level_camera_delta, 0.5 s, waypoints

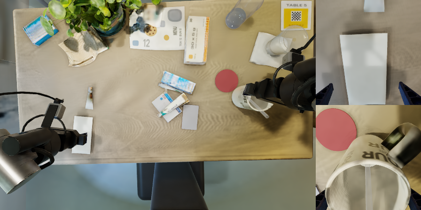R 308 560 -1, 0 100 -1, 96 -1 -29, 90. L -317 621 -129, 1 100 3, 99 -1 -11, 83. Camera 699, -2 100 -5, 100 2 0

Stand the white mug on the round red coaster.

R462499545501507500459 L500500500500500500501
